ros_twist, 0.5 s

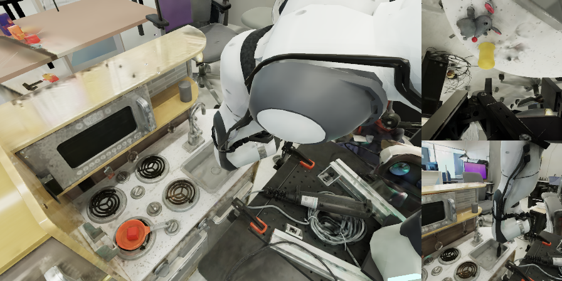R 568 -168 124, 37 -53 -77, 81 59 -2, 60. Camera 204 388 755, 46 -47 -75, -71 -70 0

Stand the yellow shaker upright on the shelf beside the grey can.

twist: {linear: {x: -0.018, y: -0.036, z: -0.036}, angular: {x: 0.00, y: 0.01, z: -0.14}}
gripper: {position: 0.060}
